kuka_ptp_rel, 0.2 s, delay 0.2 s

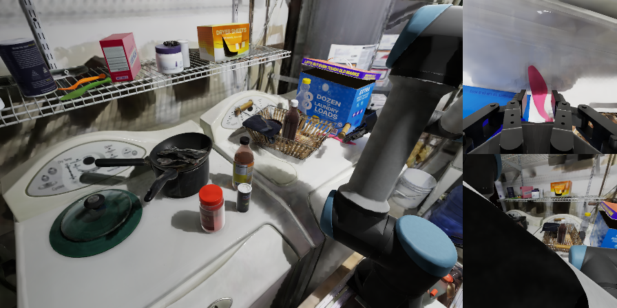R joints -255 -72 113 -132 -54 91, 409 -435 28, 57 15 -81, -26 97 0, 34. Camera 16 514 561, 65 -49 -59, -59 -81 2

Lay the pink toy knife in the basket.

PTP_REL {A1 0.03, A2 0.07, A3 0.08, A4 -0.17, A5 0.00, A6 0.03}
